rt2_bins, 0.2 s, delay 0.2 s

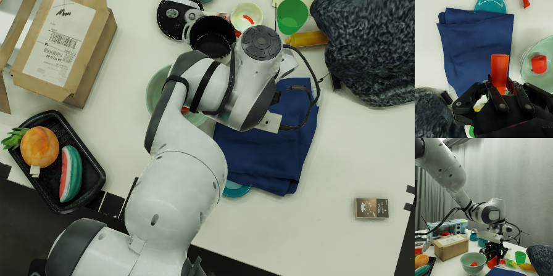R 626 -75 123, 0 0 -100, -9 100 0, 35. Camera 265 -114 1322, 20 8 -98, 35 -94 0

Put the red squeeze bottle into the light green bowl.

0 126 145 128 128 128 136 255
